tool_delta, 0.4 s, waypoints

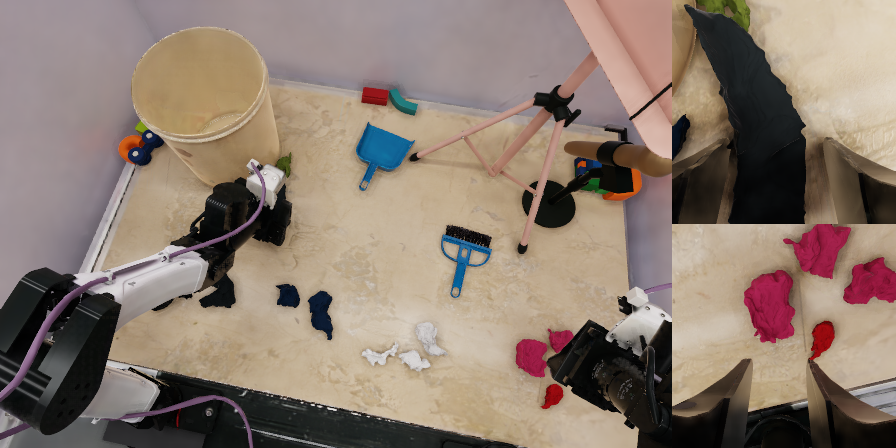R 375 632 -26, 20 91 36, 87 0 -49, 38. L -139 737 282, 38 62 68, 88 0 -48, 68. Camera 755, 0 94 33, 100 0 0

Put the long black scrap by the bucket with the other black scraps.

R500500500500500500501 L480499504499495501487
